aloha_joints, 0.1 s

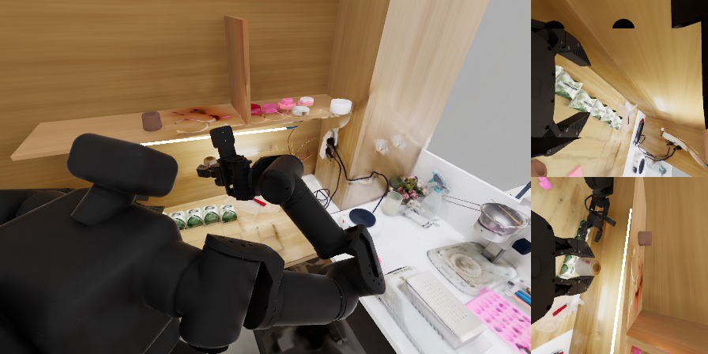R joints -49 -40 29 -140 -103 60 -35, 387 64 360, 48 79 -38, 86 -52 0, 44. L joints 29 16 37 -150 14 64 -38, 372 333 117, 77 -24 -59, -27 -96 3, 108. Camera -157 -373 799, 74 33 -58, 41 -91 0
[0.506, 0.276, 0.640, -2.609, 0.248, 1.115, -0.656, 1.00, -0.848, -0.692, 0.513, -2.444, -1.803, 1.039, -0.615, 0.41]

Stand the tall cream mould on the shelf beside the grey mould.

[0.506, 0.276, 0.640, -2.609, 0.248, 1.115, -0.656, 1.00, -1.029, -0.645, 0.536, -2.369, -2.001, 1.048, -0.753, 0.00]
